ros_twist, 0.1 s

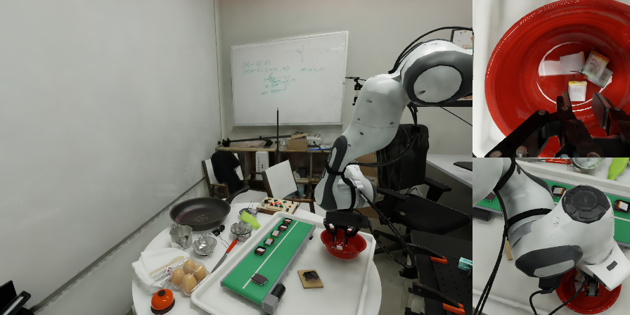R 443 -162 42, 2 -12 -99, 98 19 -1, 30. Camera 331 745 604, 53 -81 -24, -84 -54 -4

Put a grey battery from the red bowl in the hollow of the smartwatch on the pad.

twist: {linear: {x: 0.002, y: -0.006, z: -0.040}, angular: {x: -0.05, y: 0.09, z: 0.02}}
gripper: {position: 0.031}
